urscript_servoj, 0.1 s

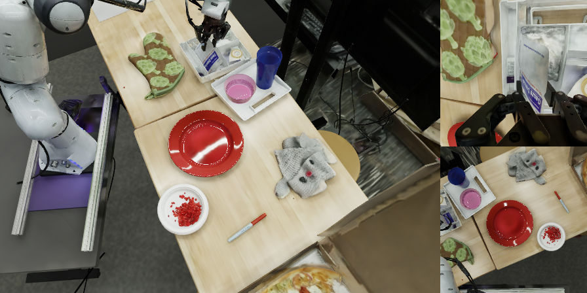R joints 31 23 -1 -95 1 103 95, 515 301 107, -23 -10 -97, 89 39 -25, 37. Camera 504 -529 915, 3 45 -89, 100 -7 -1
servoj([0.5439, 0.3956, -0.0242, -1.6586, 0.0202, 1.8062, 1.6651])
rq_move(147)

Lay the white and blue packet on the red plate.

servoj([0.5469, 0.3183, -0.0224, -1.7603, 0.0179, 1.8398, 1.6614])
rq_move(160)
